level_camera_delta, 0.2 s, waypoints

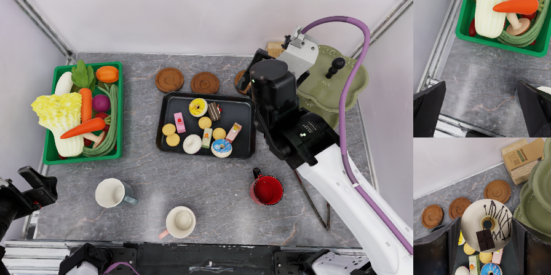R 140 469 308, 20 38 90, 93 21 -29, 65. L -417 543 54, -26 62 74, 94 1 33, 92. Camera 766, 0 95 31, 100 0 0

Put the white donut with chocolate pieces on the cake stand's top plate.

R551459503510549510489 L500500500500500500500
